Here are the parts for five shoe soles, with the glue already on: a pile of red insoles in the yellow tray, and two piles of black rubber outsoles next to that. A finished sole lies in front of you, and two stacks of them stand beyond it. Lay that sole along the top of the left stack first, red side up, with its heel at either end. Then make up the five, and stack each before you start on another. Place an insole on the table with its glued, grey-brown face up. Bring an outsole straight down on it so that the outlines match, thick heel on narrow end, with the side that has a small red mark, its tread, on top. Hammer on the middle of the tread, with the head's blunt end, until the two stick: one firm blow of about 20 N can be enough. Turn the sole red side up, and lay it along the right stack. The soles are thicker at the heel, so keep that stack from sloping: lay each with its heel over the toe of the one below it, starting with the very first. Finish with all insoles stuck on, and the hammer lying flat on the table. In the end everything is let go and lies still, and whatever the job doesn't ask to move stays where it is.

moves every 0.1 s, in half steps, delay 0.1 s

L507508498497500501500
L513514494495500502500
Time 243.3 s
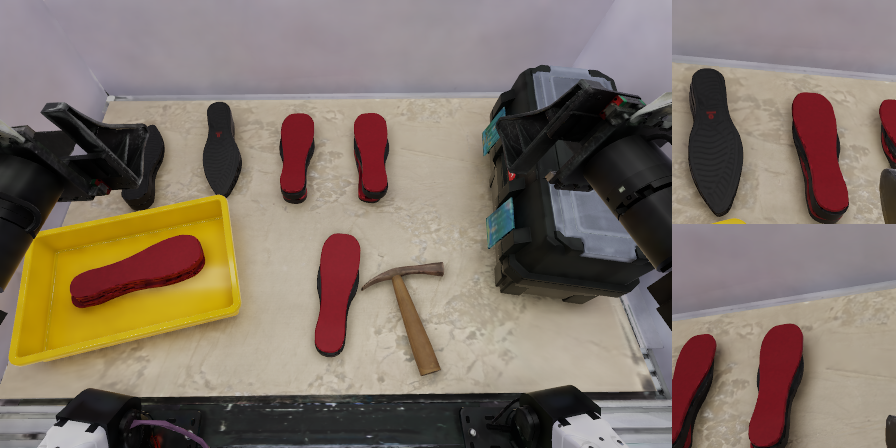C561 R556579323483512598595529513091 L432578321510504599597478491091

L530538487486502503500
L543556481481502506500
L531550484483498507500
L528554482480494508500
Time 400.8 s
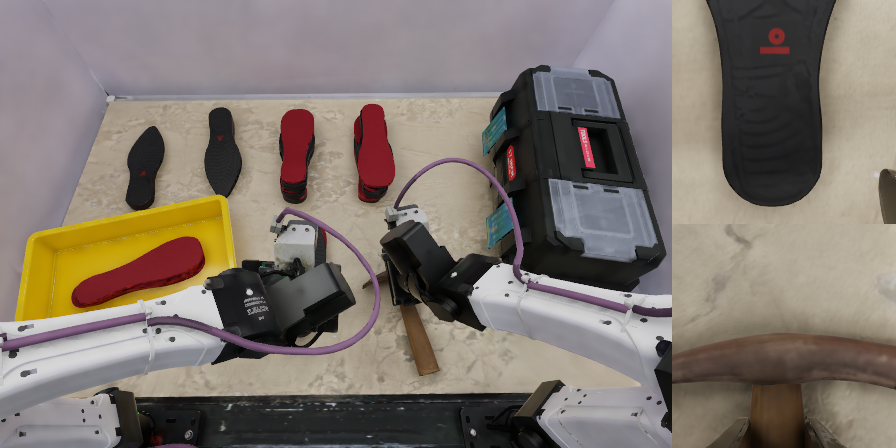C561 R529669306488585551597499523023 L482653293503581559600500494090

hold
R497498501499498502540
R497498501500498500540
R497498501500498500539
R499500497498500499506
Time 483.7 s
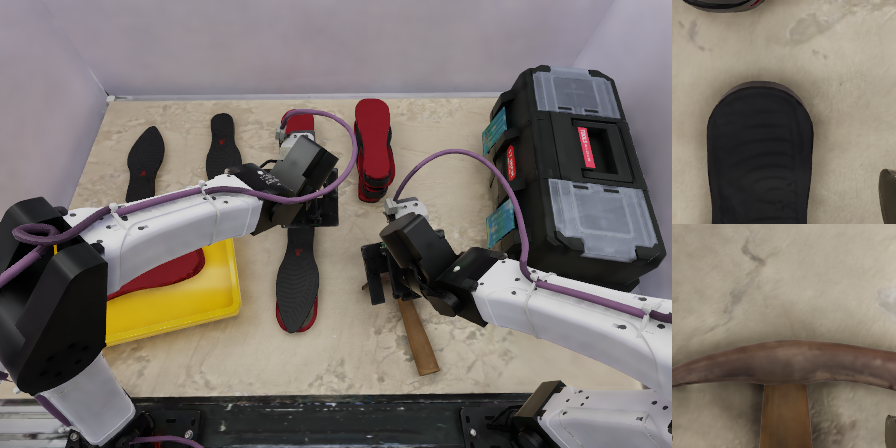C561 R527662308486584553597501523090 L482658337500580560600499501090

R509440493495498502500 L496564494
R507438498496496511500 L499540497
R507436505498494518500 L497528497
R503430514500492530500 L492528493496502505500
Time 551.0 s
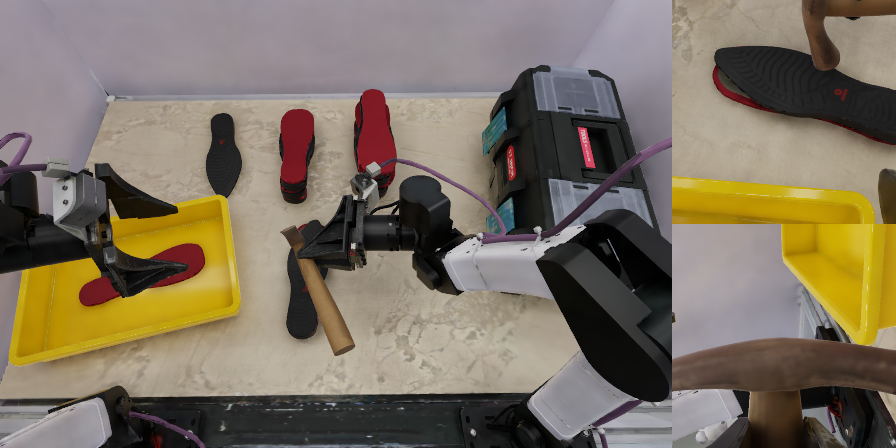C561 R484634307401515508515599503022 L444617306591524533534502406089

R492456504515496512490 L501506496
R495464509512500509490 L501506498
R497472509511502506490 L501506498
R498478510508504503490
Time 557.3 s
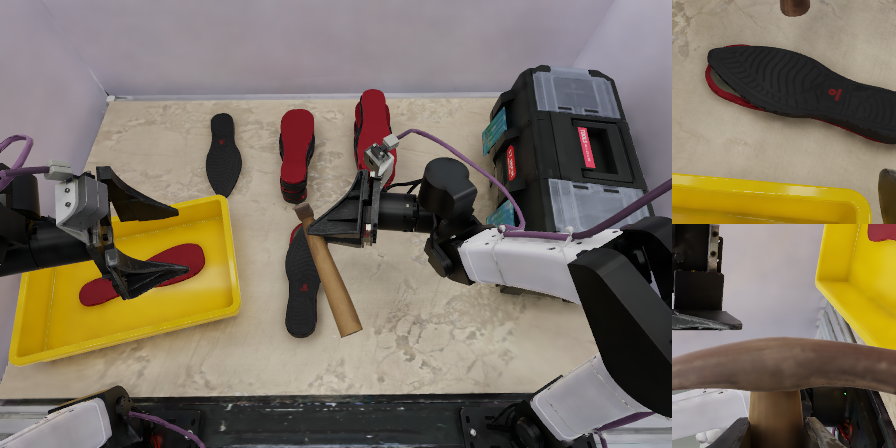C561 R488624312401507512509598516022 L444618306591525533534501406089

R503534492484500492490
R503528492489500494490
R502524494491500495490
R502522494492500497490
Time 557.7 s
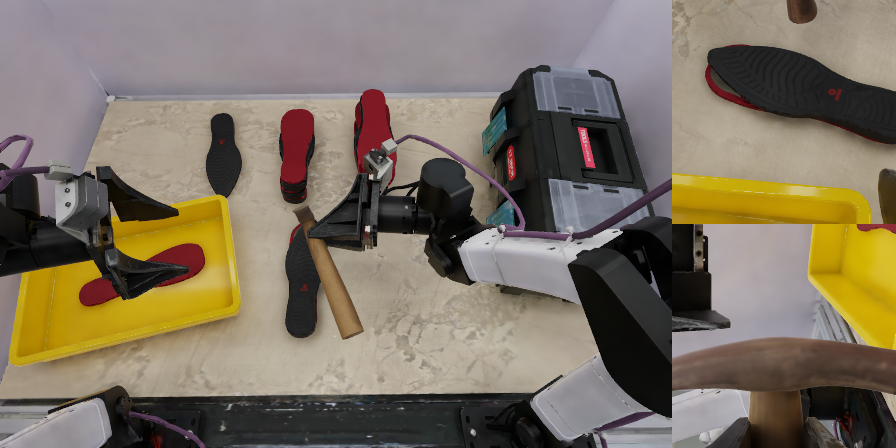C561 R488626312401510512511599512022 L444618306591525533534501406089

R502520494492500497490
R502516494
R502508494
hold
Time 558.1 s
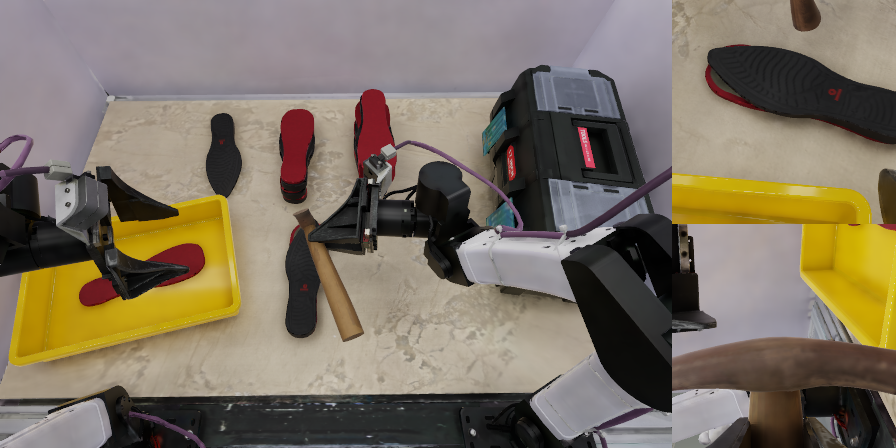C561 R489629311401512512513599509022 L444618306591525533534501406089

R499496497
R499496497
R498496499
R500496500
R500494500
R500494500
R500494500
R500494500
R500496500
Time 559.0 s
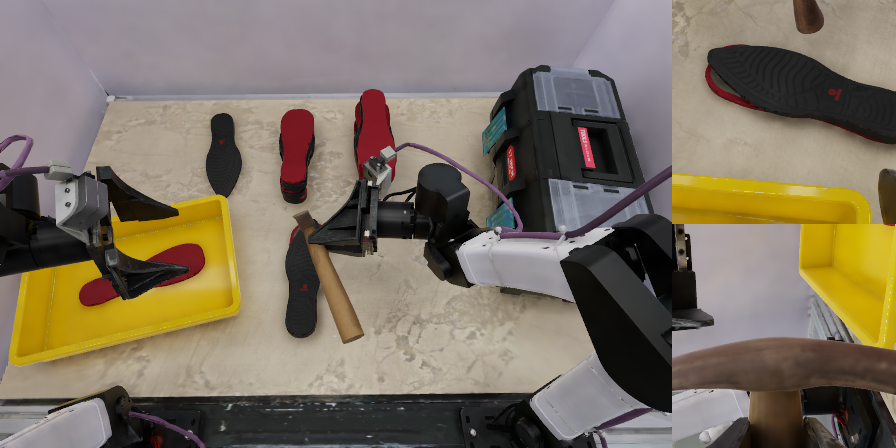C561 R489629311401512511513599508022 L444618306591525533534501406089

R504498501503500497490 L503502499497498501500
R506502500505500493490 L507504498495496502500
R515510499508502484490 L517514495492486505500
R524518498509504476490 L525522494488478509500
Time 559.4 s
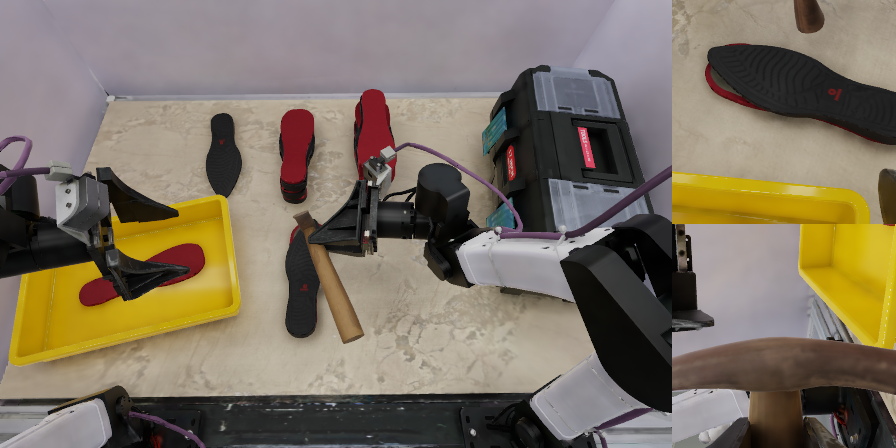C561 R489630311402514511515599508022 L444618305590526535536500407089

R537522498515506465490 L536532496483468511500
R547528498518506456490 L538530507480458514500
R554536498518508449490 L536534517476448515500
R559542502518508445490 L535536521474440514500
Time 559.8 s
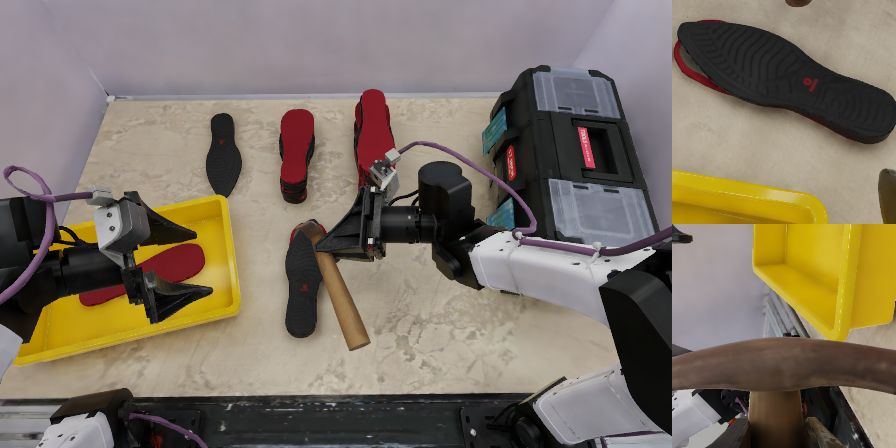C561 R493634309406529515531594514022 L453625299585535540544496410089

R560542505520508444490 L532538524474434514500
R561540503521506442490 L528540527474428514500
R561536501521504442490 L528540529476426515500
R562532499521504442490 L525538532479422516500
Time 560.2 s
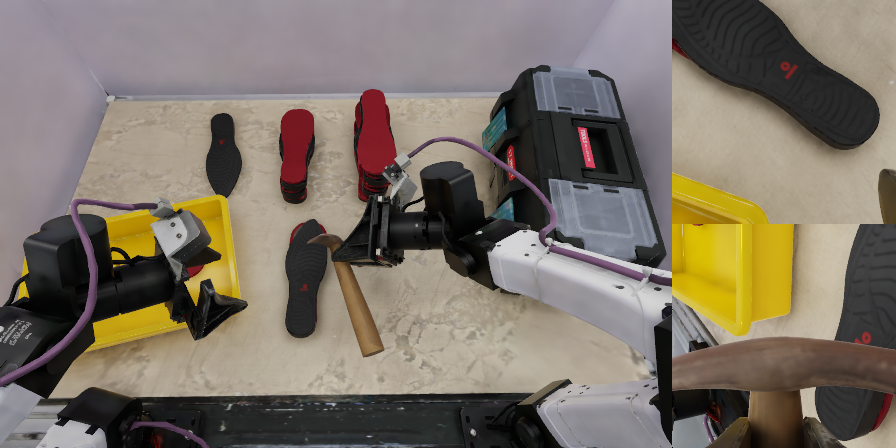C561 R501641309417551523555581518022 L462633295572550548560489420089

R562530499520502444490 L523538532481422517500
R560528498520502444490 L522536533484420515500
R559526496520500444490 L525534532486420516500
R559524496521502442490 L530520534489422513500
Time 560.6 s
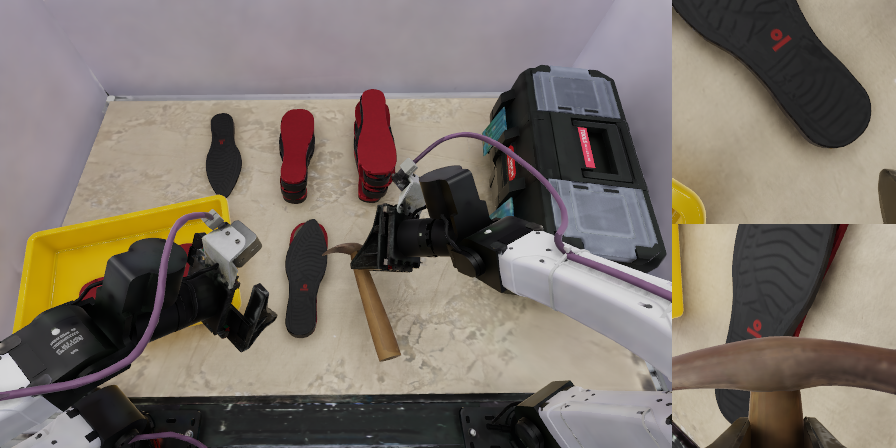C561 R509648308434569530575563521022 L468644292551568553578489439089

R560520498523502442490 L538504535495424509500
R561520501523504442490 L542500532495426507500
R565522502523504442490 L542508524495428509500
R569526504522506440490 L541516517492430510500
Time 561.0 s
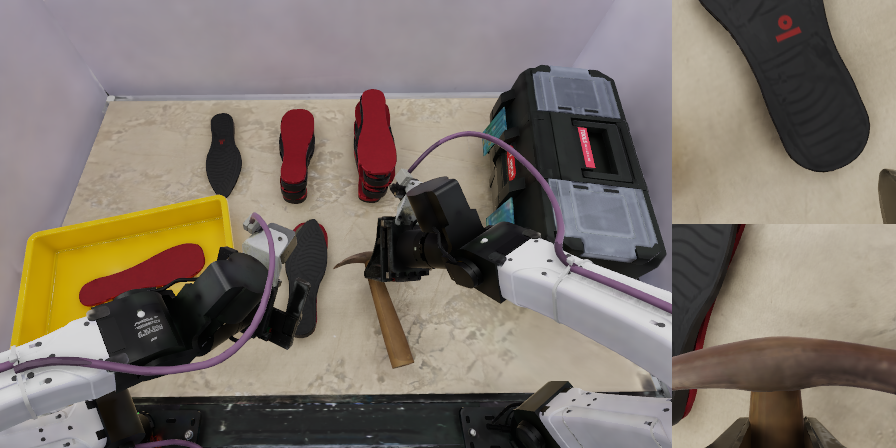C561 R515653307453579539588540524022 L476649292528577557592494462089

R572530500520506439490 L535514515495438509500
R575534497517506440490 L529512513497444509500
R572540494513506445490 L519504513500456506500
R570548493510506448490 L512496515505466504500
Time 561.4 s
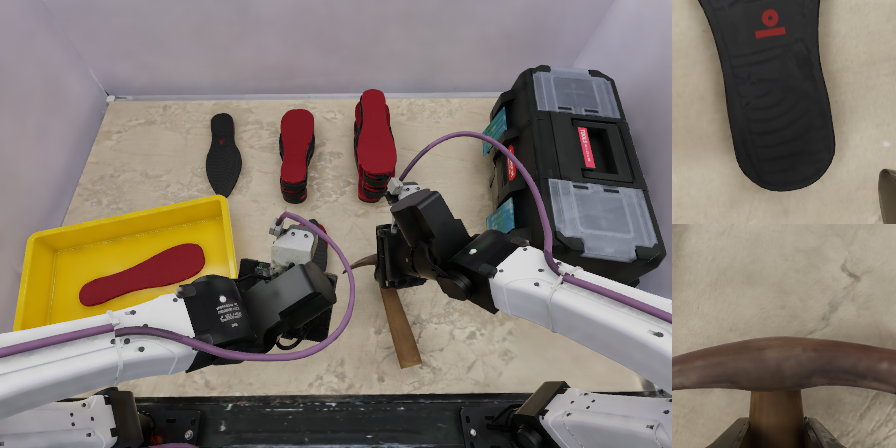C561 R520656308471583548595520524022 L482654291510583555599498484089

R560540492505504457490 L505492517508476503500
R549540494501502467490 L502488518510482502500
R541538498501500473490 L503486520512488502500
R537538498502500477490 L505484521512492502500
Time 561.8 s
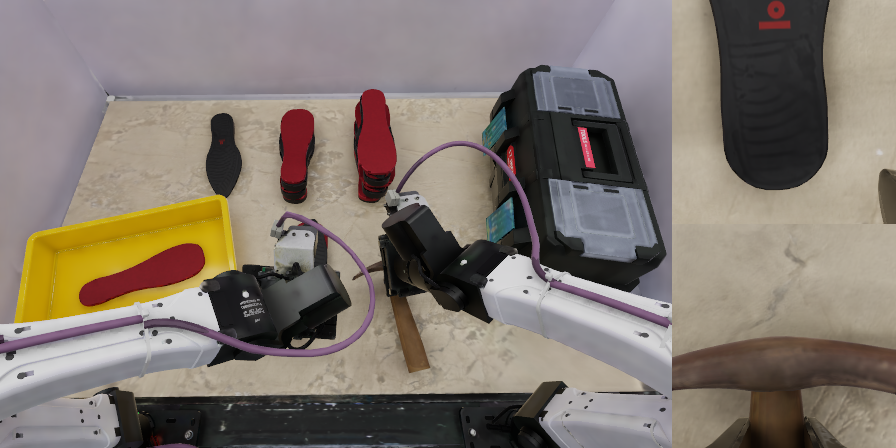C561 R524661307481584550597509522022 L482654290505584554600498492089

R532532499501498479490 L505484521512494502500
R528528499500498481490 L505484521512494502500
R525526502502498482490 L506486519512494502500
R525528502502498482490 L502492513508496501500
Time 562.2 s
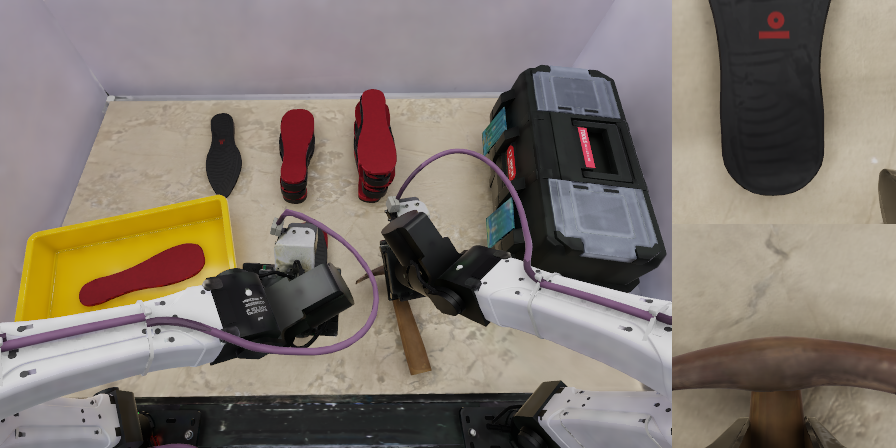C561 R525664307482585550597508522022 L482653292504582557600499494089

R526526499500498481490 L497496508506498502500
R527524497500498483490 L497498503
R526520499500498483490
R527518497500498483490
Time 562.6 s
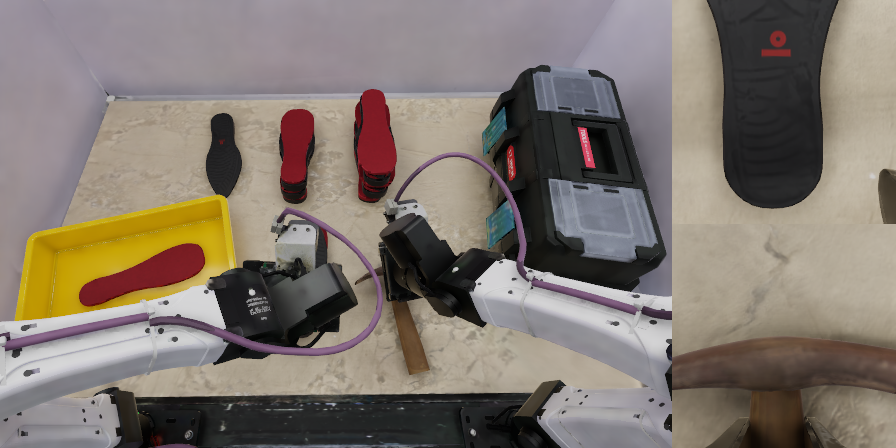C561 R525666307482584551597507522022 L482652293503581559600500495089

R527518497500498483490
R527516497500498483490
R527514497500498483490
R527514497500498483490
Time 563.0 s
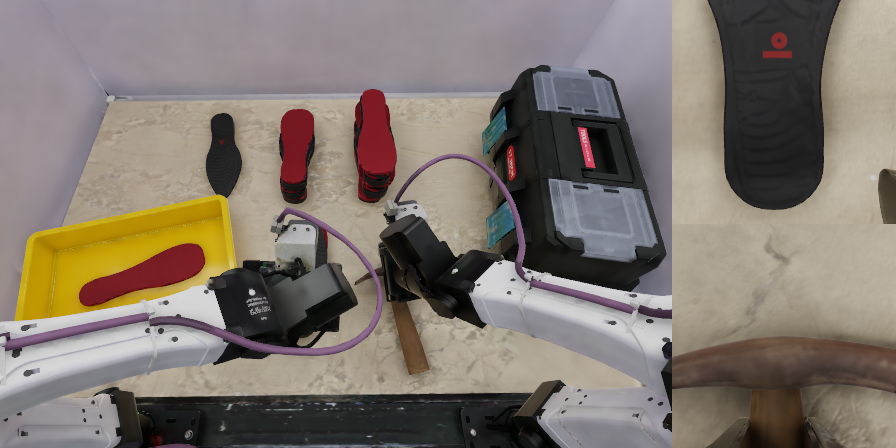C561 R525667307482584551597508522022 L482652293503581559600500495089

R527514497500498483490
R527514497500498483490
R523510495499498485490
R517508495498498489490
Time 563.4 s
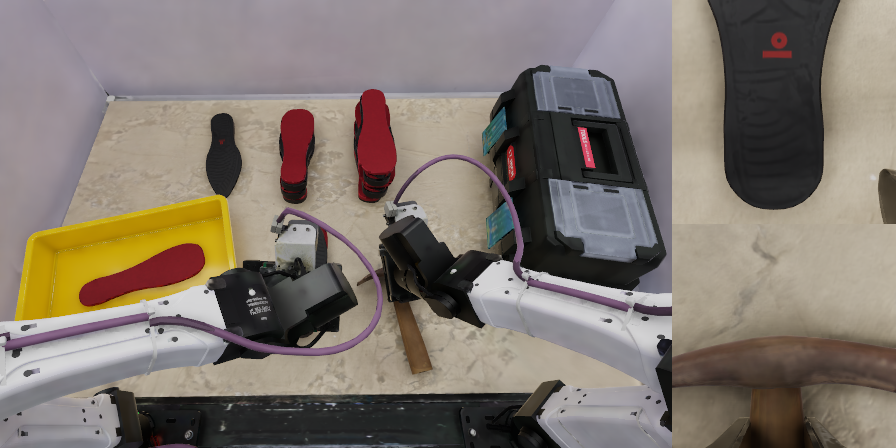C561 R527668307486585551597503523022 L482652293503581559600500495089

R513504494498498493490
R507504492
R505502493
R502500494
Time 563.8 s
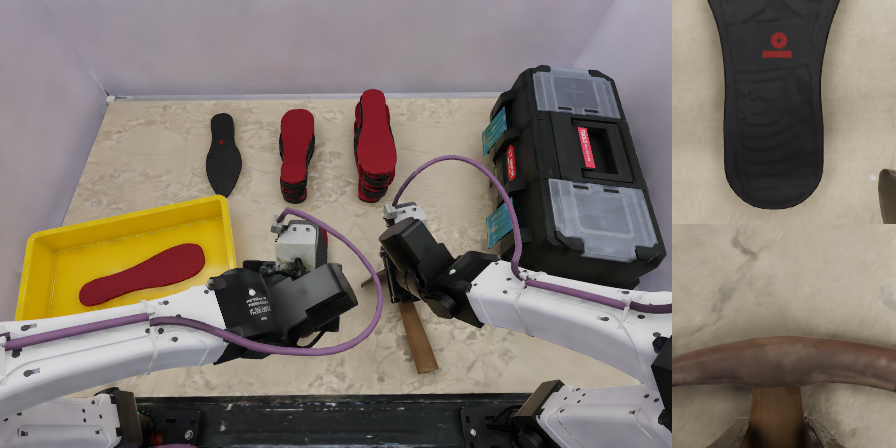C561 R528668307488585551597499524022 L482652293503581559600500495089

hold
hold
R496496501
R496496501
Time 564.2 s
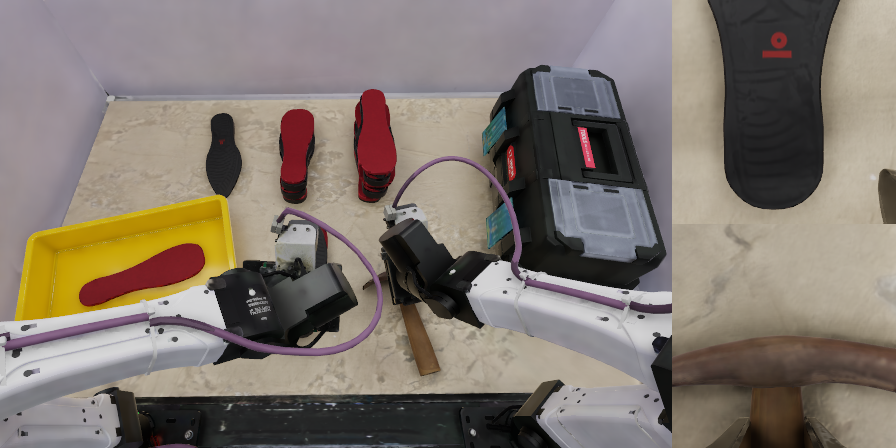C561 R529669307489586550597499524022 L482652293503581559600500495089

R496496501
R496496501
R496496501
R496496501
R496498501
R496496501499500502540
R496496501499500502540
R496498501499500502539
R498502499497500501506
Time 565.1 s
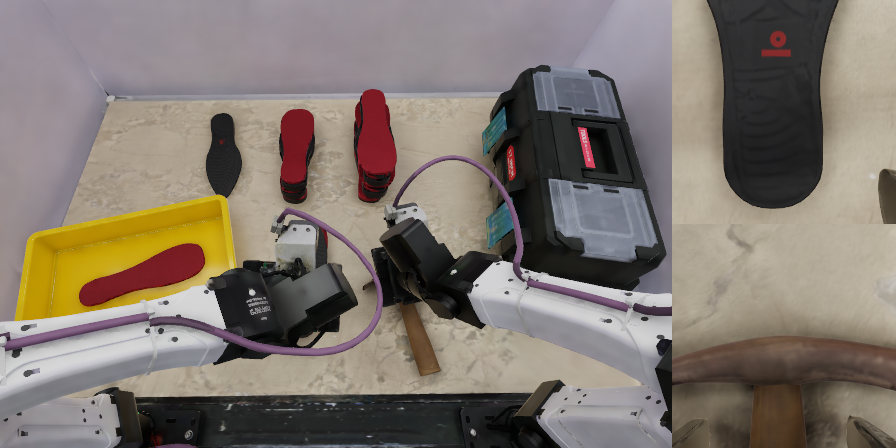C561 R528668307488585551597499524062 L482652293503581559600500495089

R498504499
R498504499
R498504499
R499504497
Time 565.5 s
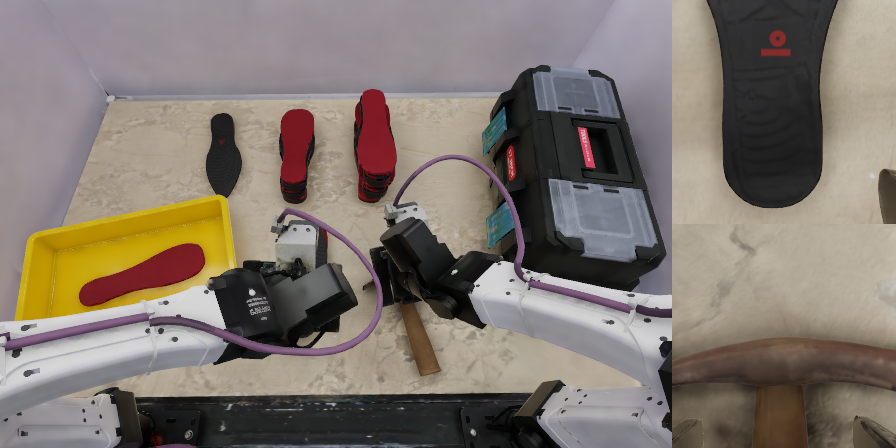C561 R528667307487585551597500524063 L482652293503581559600500495089

R501502498498500499527 L500508500
R503500497496502499527 L500516500
R503486497496502499519 L501536498
R503474497 L504554499502498501500
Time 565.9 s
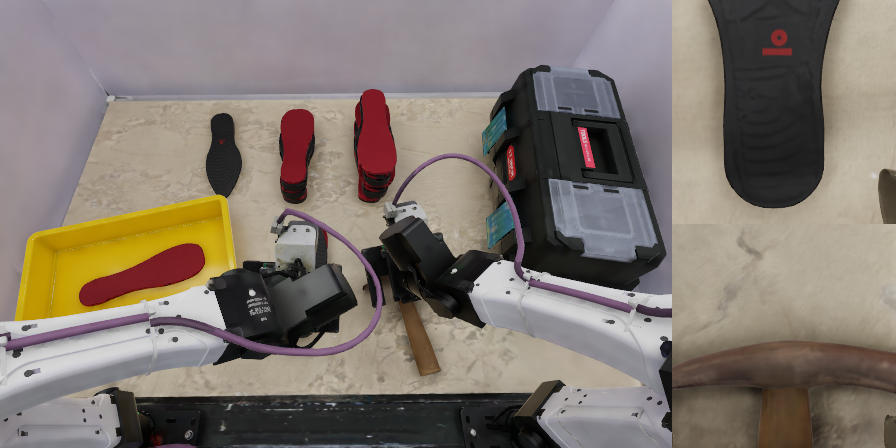C561 R527667308487585551597501524090 L482654293503581559600500495089

R506460494 L508568501
R509448493 L512574502
R511436493499500502500 L511564506505494498500
R510430495501500504500 L512546509506494496500
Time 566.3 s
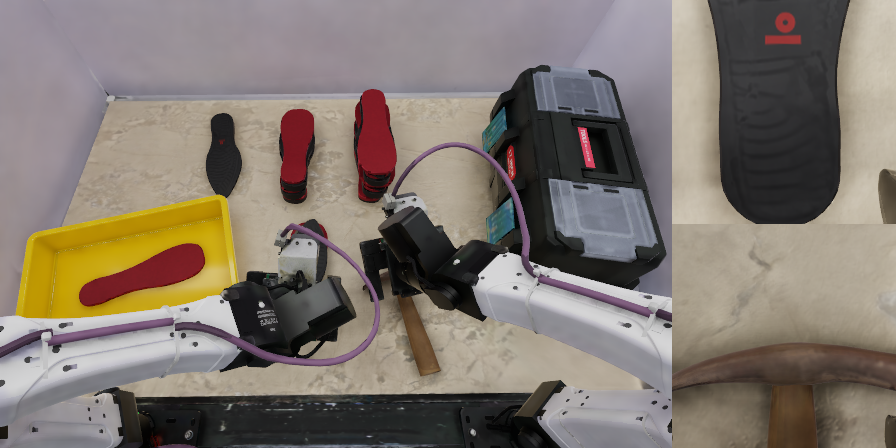C561 R526660309486584552597502524090 L481663291501582558600503494089

R510428502502496513500 L513526511506494496500
R510428508501494520500 L510514512506494496500
R508426518504492529500 L505510510507494498500
R501424522507488534500 L501510509506496500500
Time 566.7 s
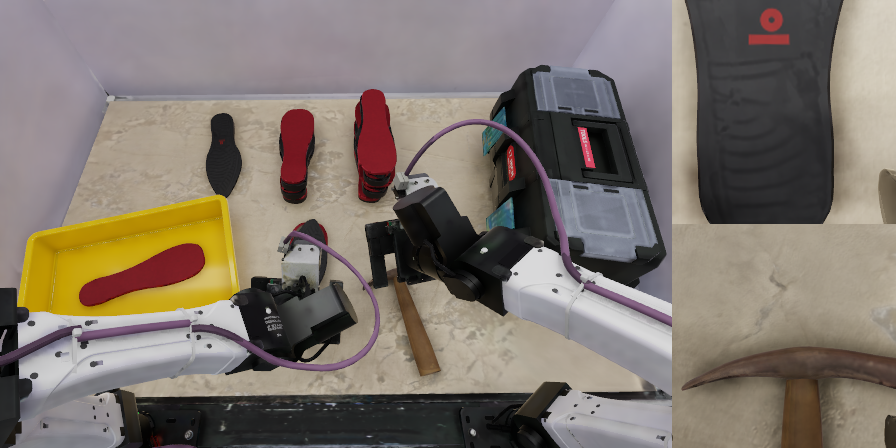C561 R526648311477581554597512523090 L483665291503581558600500495089

R493420525510484542500 L499510508506496502500
R485416529512482545500 L495512509505496504500
R480410533517480548500 L495510509503496503500
R474404537520480550500 L495506507
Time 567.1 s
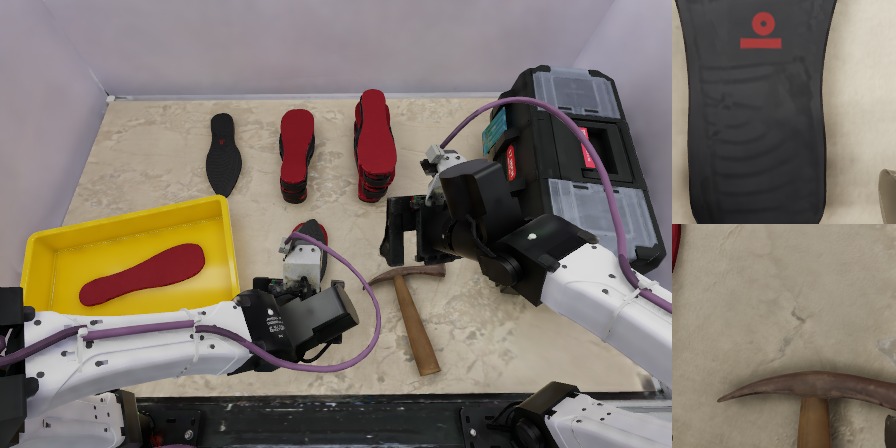C561 R528638316461573556592530525090 L483666292503581559600500495089

R473424527518480538500 L496502505
R477426523519482537500 L498498506
R477430522518482532500
R481432523518486532500
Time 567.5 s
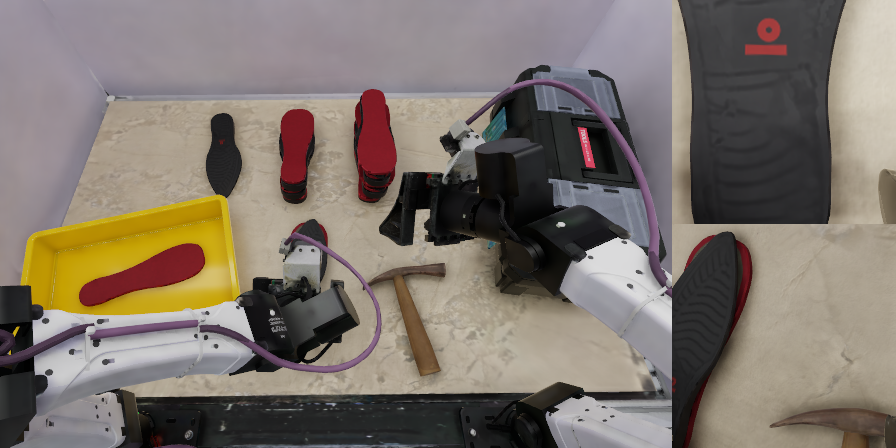C561 R525630320446562557584544531090 L483666292502580560600500496089

R486436522516488527500
R483442517516490525500
R486448514513492522500
R489454513512492519500
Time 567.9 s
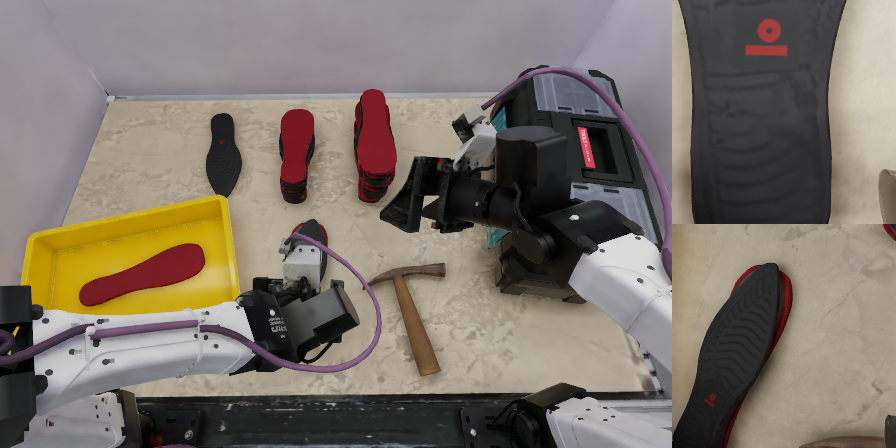C561 R524624322439554558578552535090 L483666292502580560600500496089

R491458514511494517500
R493458514511494517500
R493466512510496512500
R493468512510496512500
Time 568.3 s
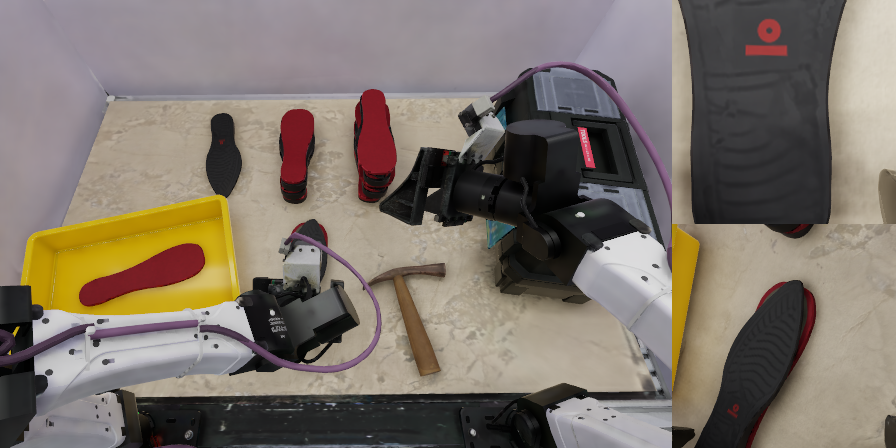C561 R524621323435549558574555537090 L483666292502580560600500496089

R493470512510496512500
R496472511509496512500
R497478509507496509500
R497482508506496506500
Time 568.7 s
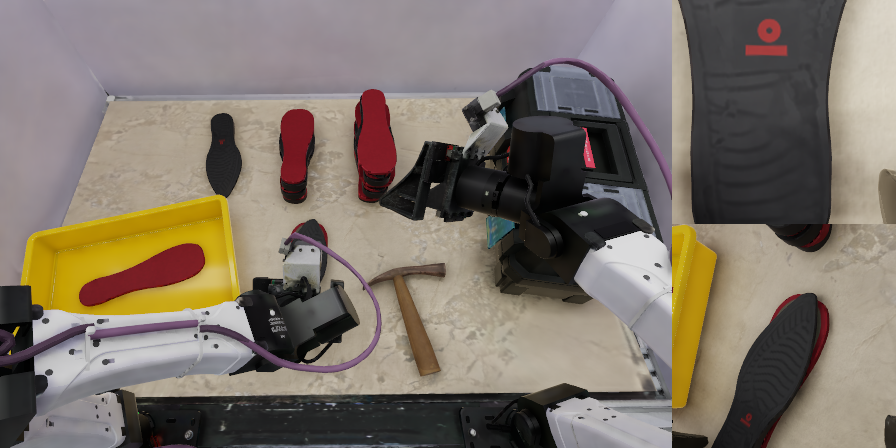C561 R523619324433546558572558538090 L483666292502580560600500496089

R496486505507496505500
R497486508507498505500
R497486508508498503500
R500490506
